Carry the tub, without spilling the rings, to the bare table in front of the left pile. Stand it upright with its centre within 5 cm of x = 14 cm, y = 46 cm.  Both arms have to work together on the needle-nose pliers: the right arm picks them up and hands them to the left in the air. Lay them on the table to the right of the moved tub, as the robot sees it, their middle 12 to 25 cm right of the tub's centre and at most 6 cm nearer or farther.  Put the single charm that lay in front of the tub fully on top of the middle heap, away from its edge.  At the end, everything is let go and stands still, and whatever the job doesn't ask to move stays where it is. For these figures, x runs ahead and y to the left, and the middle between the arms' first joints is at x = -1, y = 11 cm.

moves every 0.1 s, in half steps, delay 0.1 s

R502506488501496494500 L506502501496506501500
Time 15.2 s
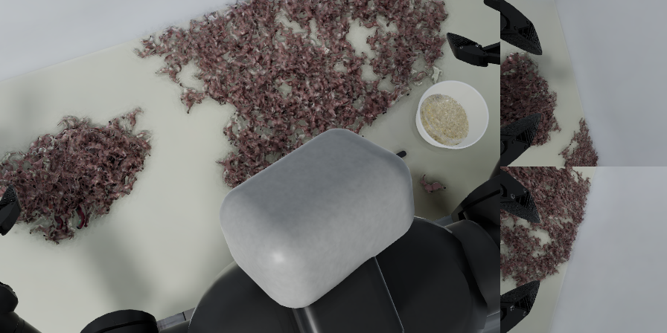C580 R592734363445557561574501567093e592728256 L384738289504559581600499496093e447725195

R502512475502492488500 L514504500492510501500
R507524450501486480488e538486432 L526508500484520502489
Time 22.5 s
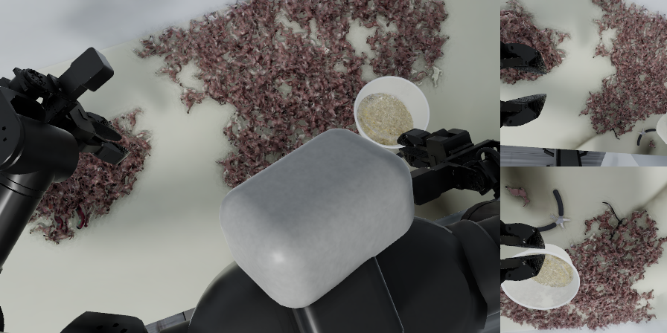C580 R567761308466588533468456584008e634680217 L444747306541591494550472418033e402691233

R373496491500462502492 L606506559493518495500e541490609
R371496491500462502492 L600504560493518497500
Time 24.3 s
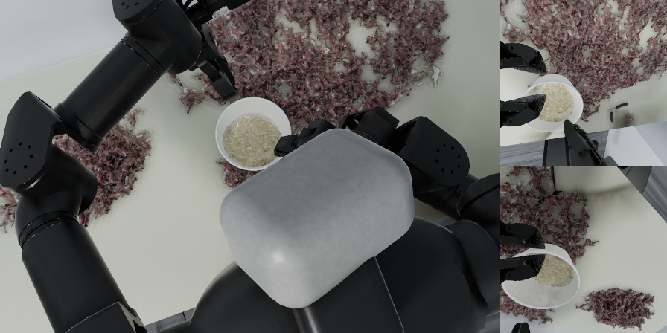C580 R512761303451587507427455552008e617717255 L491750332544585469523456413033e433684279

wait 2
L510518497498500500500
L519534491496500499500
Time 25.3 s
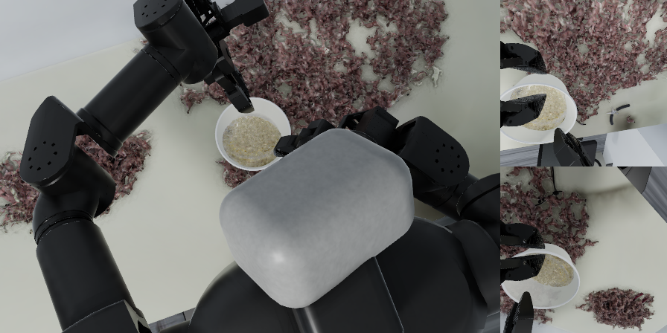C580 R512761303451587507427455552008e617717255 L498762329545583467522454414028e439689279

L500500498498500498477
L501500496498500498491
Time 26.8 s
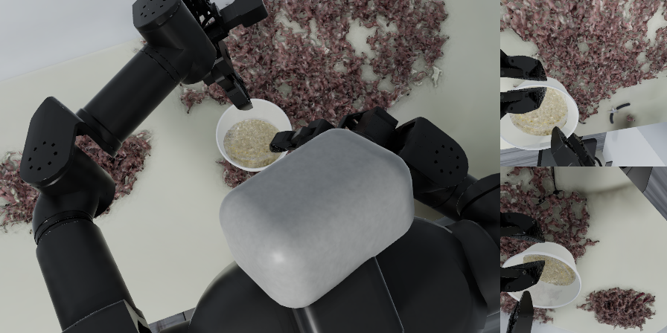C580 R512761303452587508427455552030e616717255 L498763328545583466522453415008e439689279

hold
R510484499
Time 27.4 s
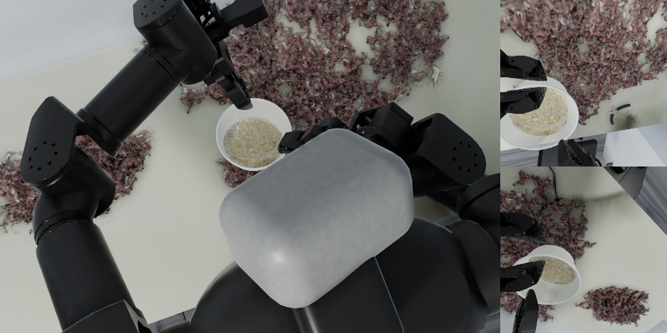C580 R519753302451587505428457554030e623712255 L498763328545583466522453414008e438689279

R616526521477512495500 L479500481
R632552529473514492500 L456502464500494500493
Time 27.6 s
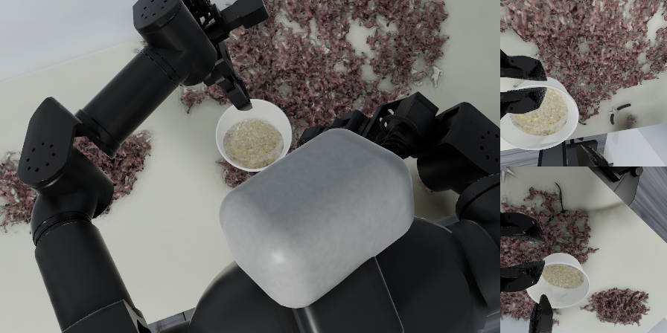C580 R529754303452587498429462560030e630706253 L497763327545583467522453414008e436689277

R634554531473516492500 L444504452500492500493
R632552531473516492500 L427504434500490500493
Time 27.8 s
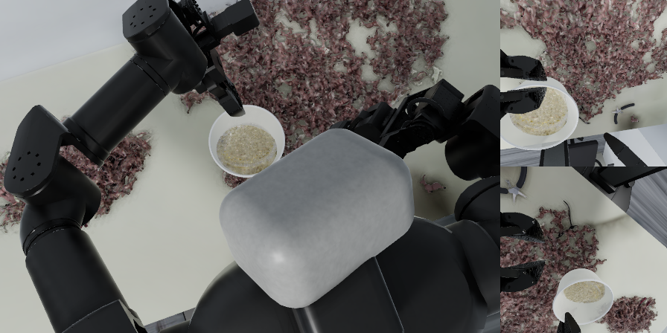C580 R542759305453588491431470566030e635700252 L491763322545583468525454415008e430690273

R632552529473516492500 L416504426500488500493
R632550529471516492500e513482506 L407502419500488500493
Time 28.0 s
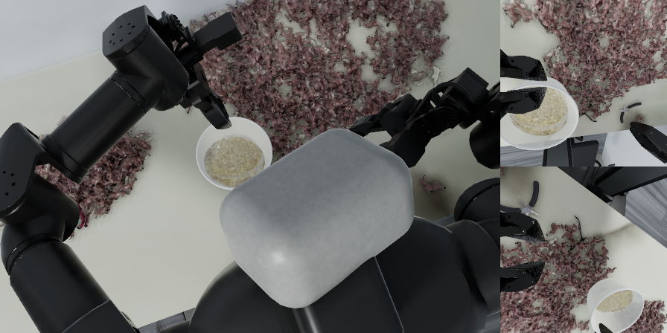C580 R554764307454588484434479572030e637697251 L484763315546583470528454416008e421691265

R629550527471514494500 L407502419500488500493
R621554526473514494500 L407504417502488502493
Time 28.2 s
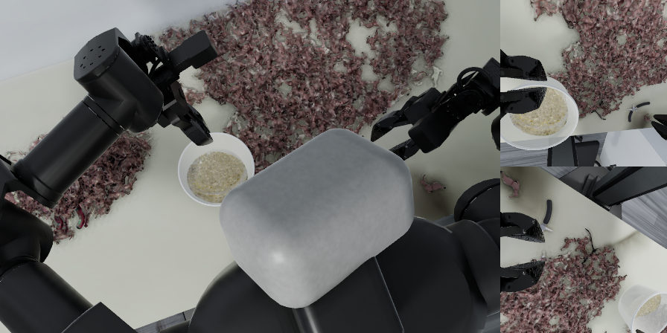C580 R564768308455587478437486576030e638695252 L477763309547583472531454416008e415691258

R617556525473514494500 L407504417502488502493
R559564505483510496500 L406504415500488500493
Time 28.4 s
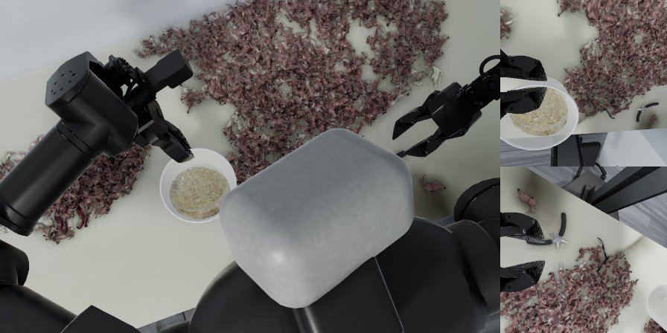C580 R576773310455585472440495580030e639694255 L468764301548584474534455417008e407690248

R507572491493506497500 L405504417500488500493
R479552483 L402504415500488502493
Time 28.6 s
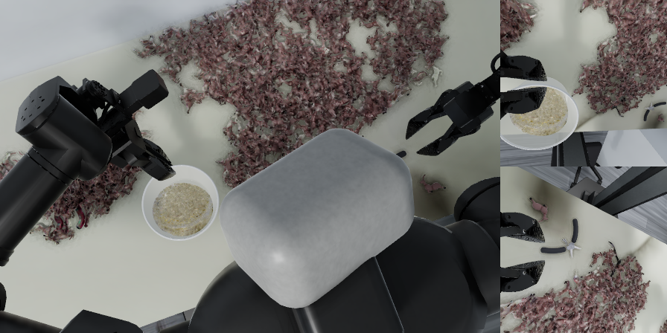C580 R580782310456584469443500582030e638696258 L457764291549584477538456419008e400687234

R484530490 L404502415500488502493
R492510499 L404504415500486502493e474448391
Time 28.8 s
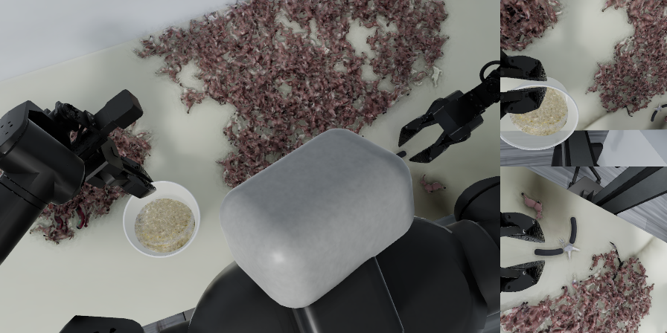C580 R579785309456584469443500582030e637697258 L448764283550584479541456420008e397682223

R496504501 L402504415500486502493e481438398
L402504413498488502493
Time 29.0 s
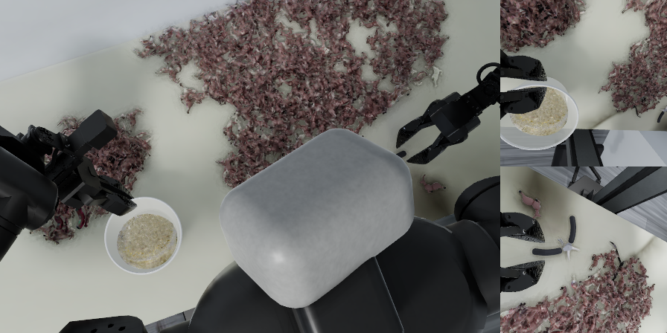C580 R578786308456584469443500582030e636698258 L441765277550584482544457421008e395678216

L400504414499488504493
L407516421499488504493
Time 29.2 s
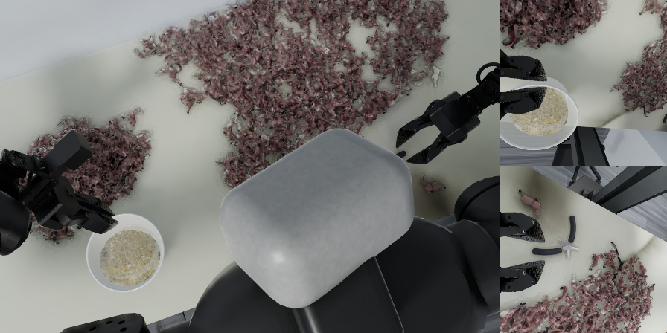C580 R578786309456584469443500582030e636698258 L432765270551585484546457422008e393670207

L416524426498488502493
L448546449496492503493
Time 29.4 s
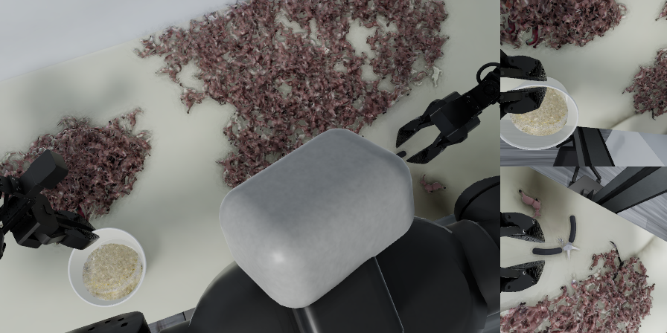C580 R578786309455584469443500582030e636698258 L424766263551585486549458424008e393663202

L474562472496496503493
L499554490
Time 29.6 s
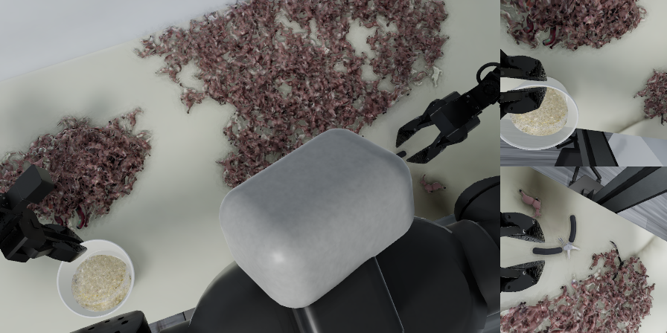C580 R578786309455584469443500582030e636698258 L419771259550586487552458425008e393662201

L501540494
L497526496
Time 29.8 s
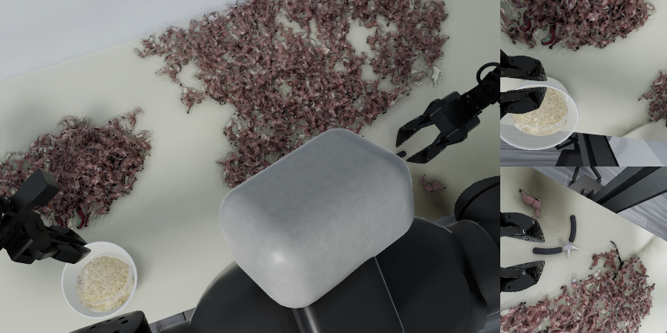C580 R578786309455584469443500582030e636698258 L419777258550585487552458425008e393666202

L499520496
L497510496
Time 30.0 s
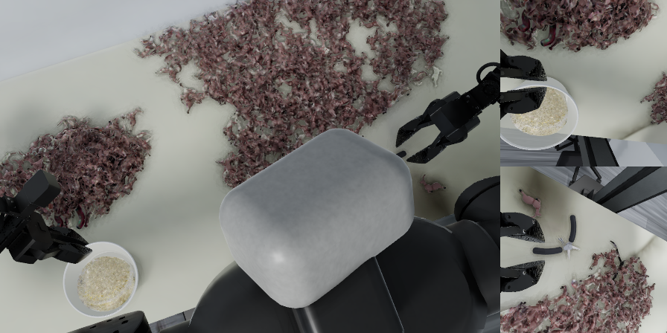C580 R578786309455584469443500582030e636698258 L419778258550585487552458425008e394667202

L497504496
hold
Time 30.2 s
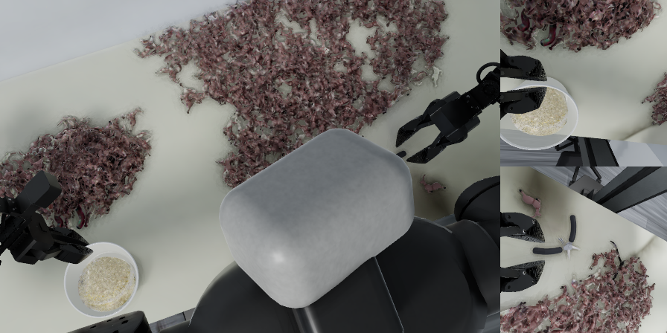C580 R578786309455584469443500582030e636698258 L419779258550585487552458426008e394667203

hold
hold
R493512495 L498502498500500500525
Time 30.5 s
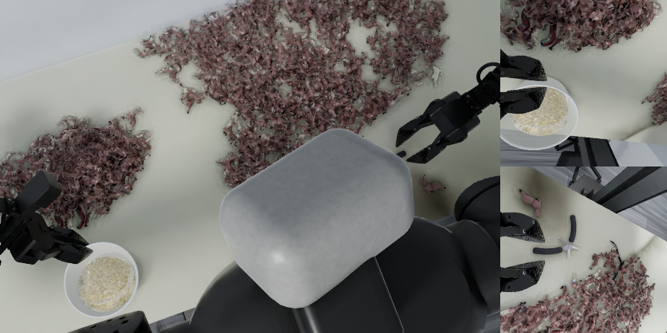C580 R578786309455584469443500582030e636698258 L419779258550585487552458426008e394667203

R486524490 L500500498500500500525
R486526488 L498502500500500500521
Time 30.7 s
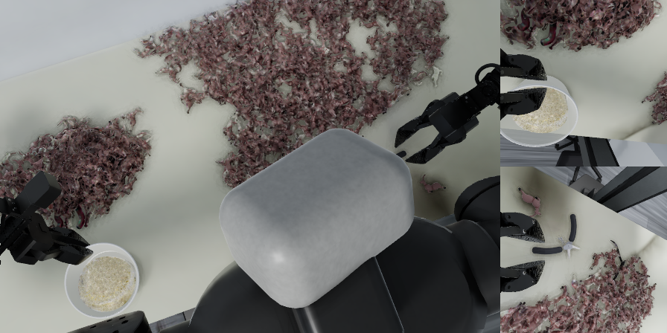C580 R577788308456584469443500582030e636699258 L419779258551585487551458425024e394667203

R489520492 L498502500500500500508
R493512495
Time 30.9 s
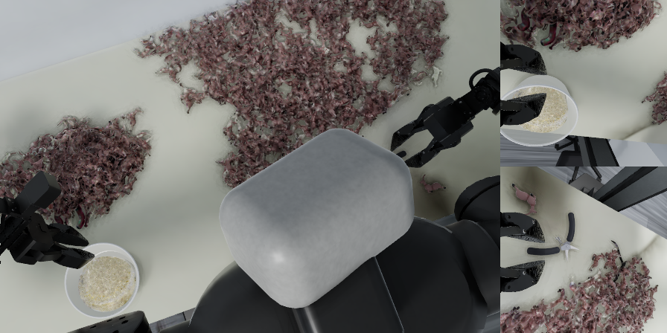C580 R576790307455584469443500582030e635700258 L419779258551585487552458426032e394667203

R493510497
R498506498500498500469
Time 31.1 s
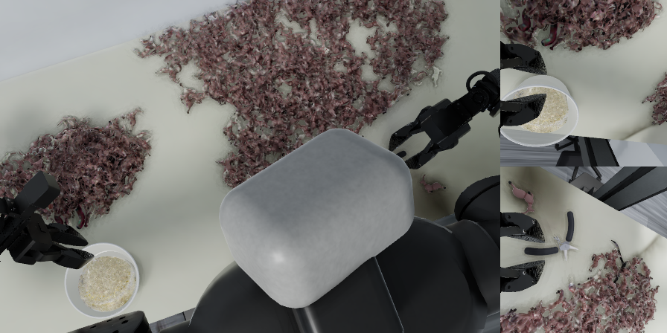C580 R575791307455584469443500582030e634700258 L419779258551585487552458426032e394667203

R498502498500498500469
R500500500500500500477
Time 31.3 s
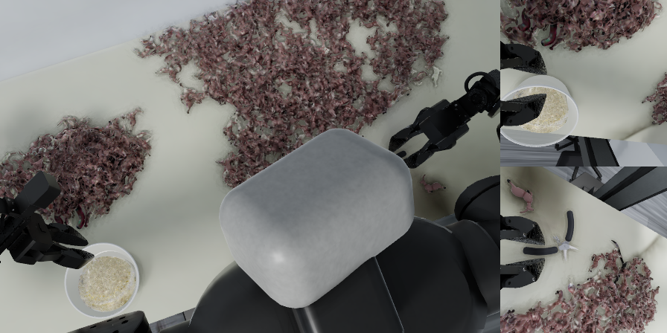C580 R575791307455584469442500582018e634701258 L419779258551585487552458426032e394667203

R502498500500500500487
R502498500500500500487
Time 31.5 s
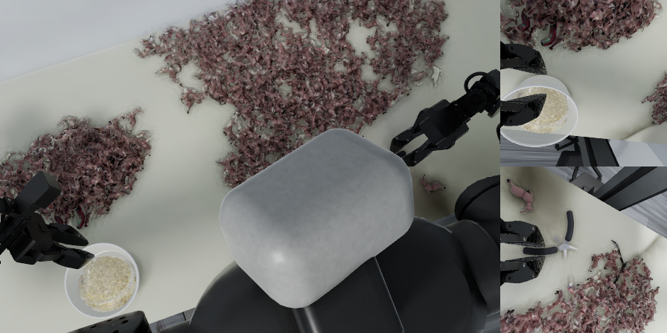C580 R575791307455584469442500582013e634700258 L419779258551585487552458426032e394667203

R502500500500500500487
R500480500 L494488501
R500462500 L488474502
R500438502 L477452507
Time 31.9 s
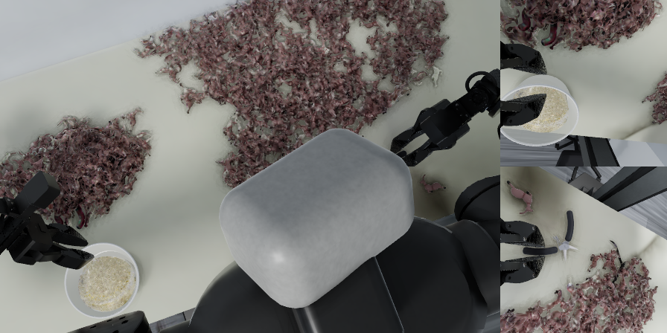C580 R575788307455584469443500582013e635699257 L418778257551585486551457426032e394666202

R502424500 L470436513
R502440500 L468436513
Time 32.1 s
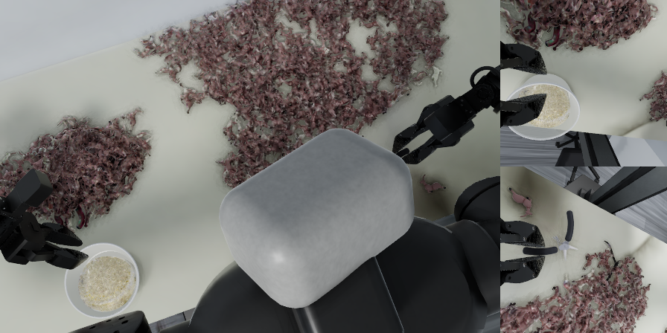C580 R575781307455584469443500582013e637697256 L416772258551585486551457426032e393663201

R502462500 L469442511
R502484498 L479460509
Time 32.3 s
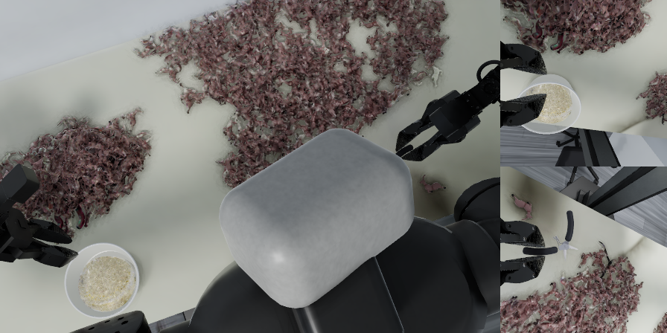C580 R575777307455584469442500582013e638695255 L413767259551585486551457426032e393661201

R502494500 L487474508
L495486505
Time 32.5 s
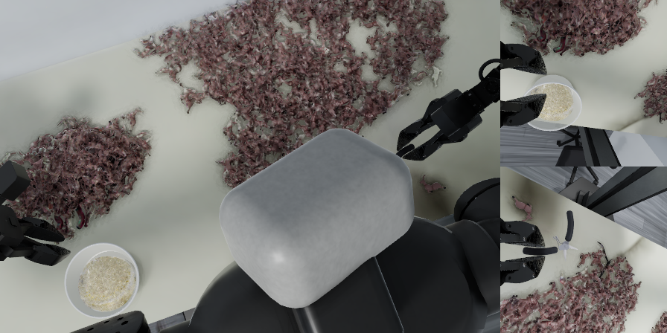C580 R575776307455584469442499582013e638695255 L411765259551585486551457426032e393659200

L496492503
L498494502
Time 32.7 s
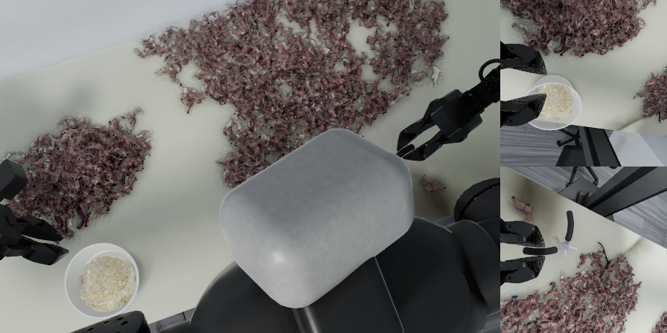C580 R575776307455584469442500582013e638695255 L411764260551585486551457426032e393659200

L498496500
L500496502
L500496502
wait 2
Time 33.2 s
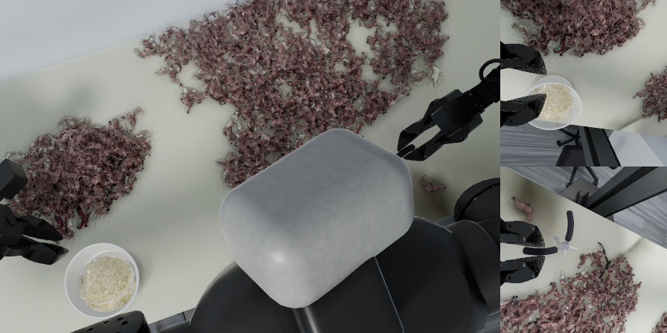C580 R575776307455584469442500582013e638695255 L411763260551585486551458426032e393659200

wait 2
R485496508502506502490 L514500510504496501500
R470494515505512503490 L528500522508492501500
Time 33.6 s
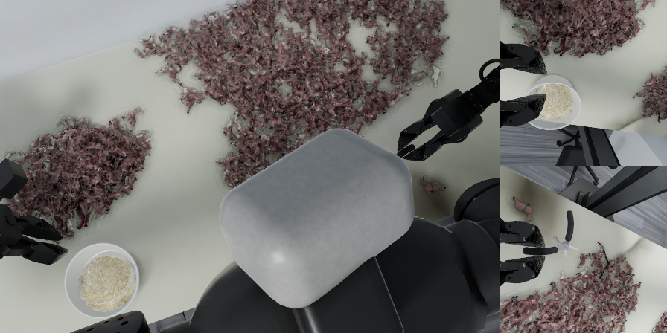C580 R575776307455584469443500582013e638695254 L411763260551585487552458426032e393659200

R440488529509522507490 L556498538516486500500
R421484538511530508490 L574498552524482500500
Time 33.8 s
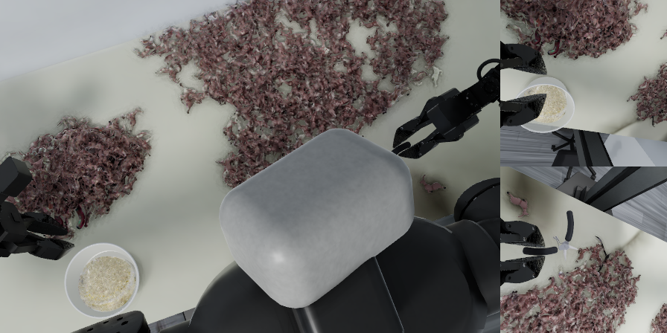C580 R570775310452584475450497587013e637697252 L416763265551586496557463427032e393657199

R400478547516536512490 L594498559529480502500
R388476551518540513490 L601498566531476502500
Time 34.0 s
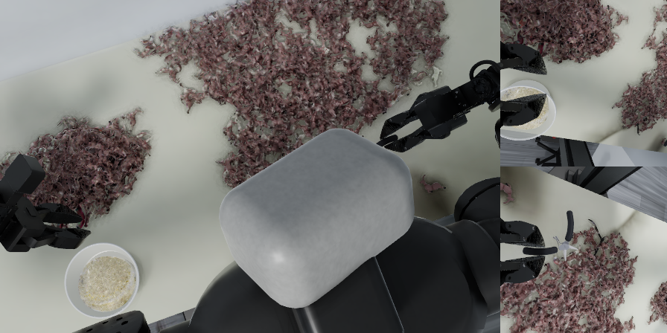C580 R563774314448584483459493591013e635699250 L423763271550586506562470427032e393656199

R382472552518542513490 L607498567530476500500
R380470552518540513490 L607498565530478500500
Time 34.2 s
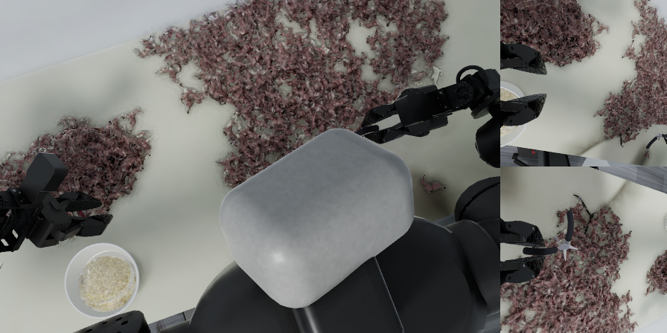C580 R550772321443582501478484596013e629706246 L435763280547585525571481432032e394655198

R378468553518540513490 L613498568532478499500
R378468551518540515490 L617498567532478499500
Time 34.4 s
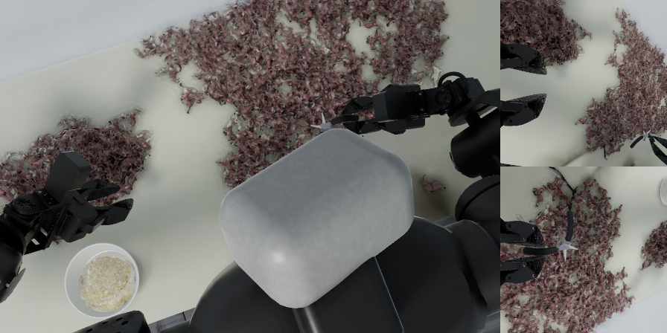C580 R542770325442580512490479597013e624710244 L442762286544583536575488435032e394657199

R378468551518540515490 L619500565530476498500
R380470548517538516490 L621500565530476496500
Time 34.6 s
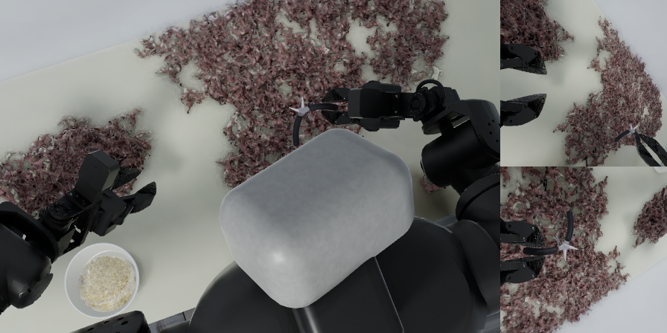C580 R532768331441577526506472596013e616716242 L452762294539578549581497442032e394663201

R394472538514530514490 L621500565530478496500
R412476531512526510490 L621500565532478497500
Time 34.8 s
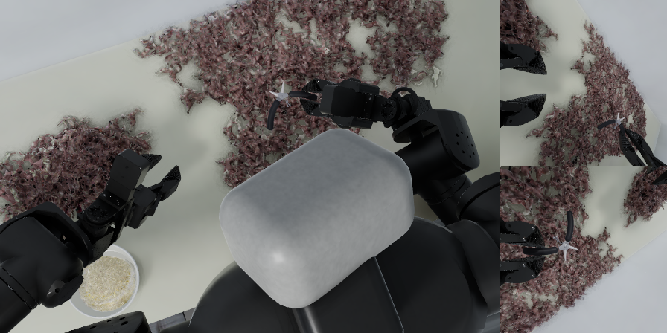C580 R519764337443571541523467591013e604722242 L464762304532570564587505452032e395676205

R442486521507518507490 L621498567532478497500e567658526
R459490510505508505490 L621500563530476496500e590662523
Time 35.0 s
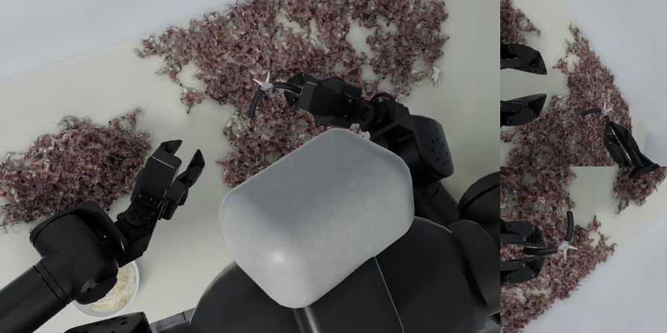C580 R513763339444568546530465589013e598725241 L476761311526561575591512459032e401690208

R485496508e506502523 L597500556525478494500
R490498503e518500528 L586504546519484495500
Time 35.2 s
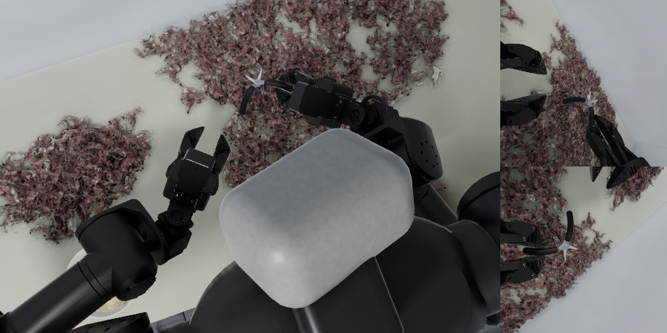C580 R511763339444568548533465588013e597725243 L485760318520553583594514469032e409703211

R497494505 L557506528512488498500
R494494503 L541506514508494499500
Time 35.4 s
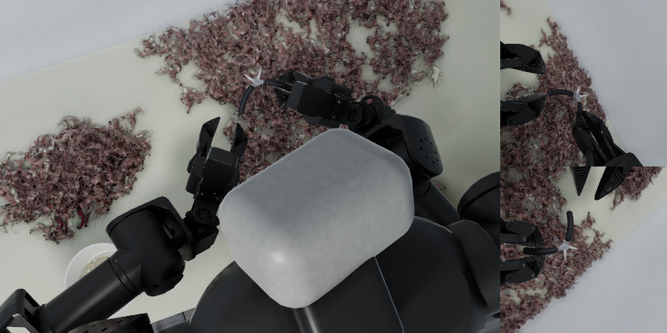C580 R511763340445568548532464588013e598725244 L489760321516549586595515473032e414709213

R496496503 L517506506
R496496501e505500509 L508506499
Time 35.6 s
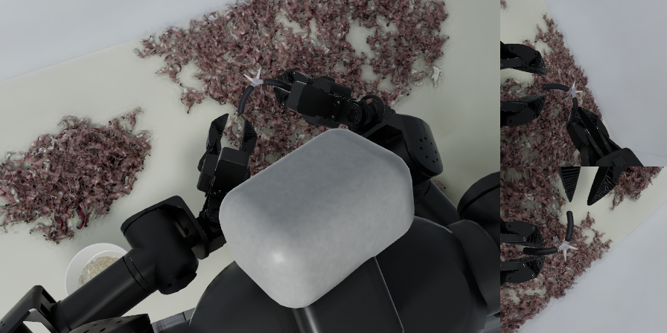C580 R511763340444568548532464588013e599725245 L493761322515546587595516475032e417712214

Re505500509 L502504498
L504502497
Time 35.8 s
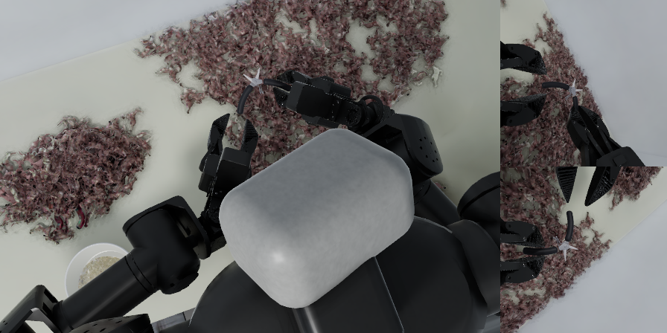C580 R511763340444568548532464588013e599725245 L493761322515546587595516475032e418712214

L504502497
L504504497
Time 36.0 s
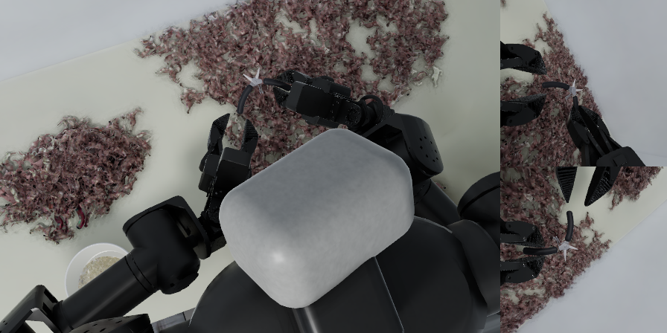C580 R511763340444568548532464588013e599725245 L493761322515546587595516475032e418712214

hold
hold
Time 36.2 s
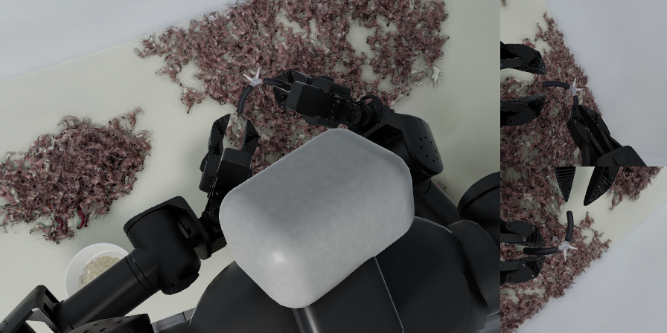C580 R511762340444568548532464588013e599725245 L493761322515547587595516475032e418713214

hold
hold
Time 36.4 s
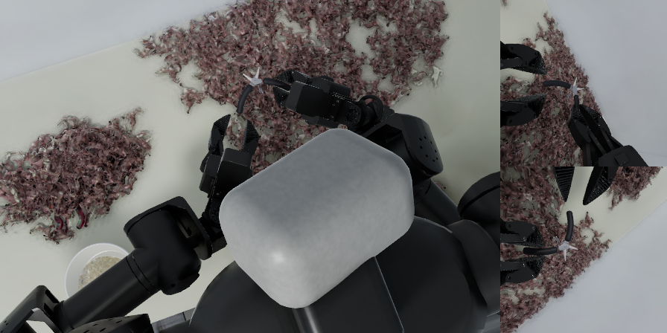C580 R511762340444568548532464588013e599725245 L493761322515547587595516475032e418713214

L502508516
L503514532500498500500
L503518546
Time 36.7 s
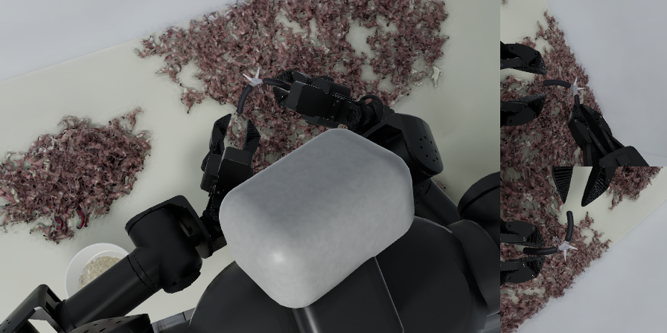C580 R511762340444568548532464588013e599725245 L493762324515547587596516475032e419714215

L503520550
L502514538
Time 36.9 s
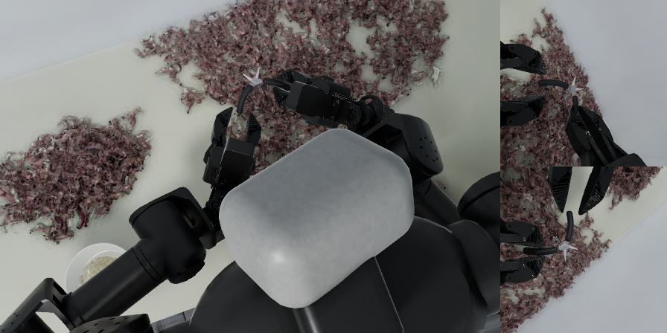C580 R511762340444568548532464588013e599725245 L494765329515547587596516475032e422716218

L500506526
L500502514500498500469
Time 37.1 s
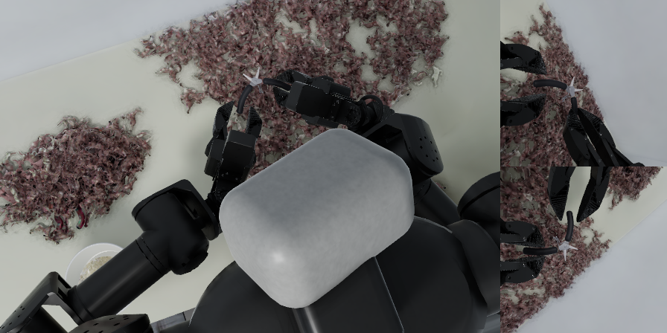C580 R511762340444568548532464588013e599725245 L495766331514547587596516476032e423717219

L499498508500498500469
L499498504500500500477
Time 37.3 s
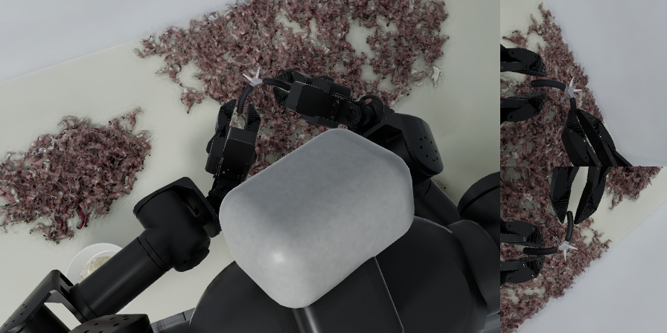C580 R511762340444568548532464588013e599725245 L495767332514547587596516476014e423717220

L498498502502500500488
L498498502502500500488
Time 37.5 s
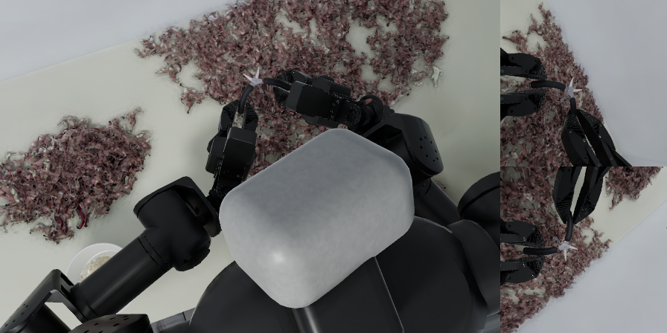C580 R511762340444568548532464587013e599725246 L495766332514547587596516476014e423717220

L498498502500500500488
hold
